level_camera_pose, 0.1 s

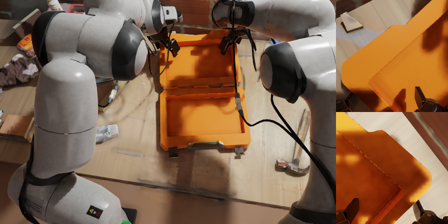R 194 848 825, -14 98 10, 75 4 67, 89. L -69 848 825, 19 98 9, 75 -8 -65, 90. Camera 915, -7 85 53, 100 8 0
R549712456486598510575504567089 L483712456519598509575492435090

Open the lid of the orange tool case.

R544719457487599508575504567090 L488719457521598508573490432089
